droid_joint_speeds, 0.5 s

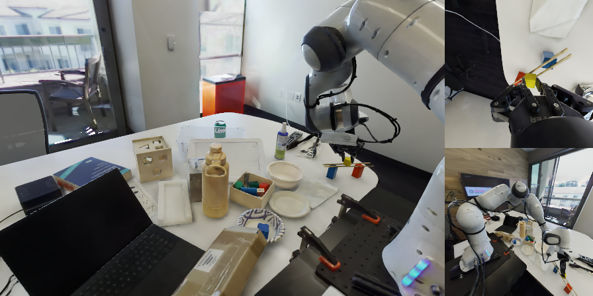R joints -7 63 -41 -107 35 157 20, 359 -510 93, -22 -30 -93, 96 9 -26, 32. Camera 29 524 632, 65 -59 -47, -66 -75 3

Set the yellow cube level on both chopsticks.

[0.00, 0.00, 0.00, 0.00, 0.00, 0.00, 0.00, 0.31]
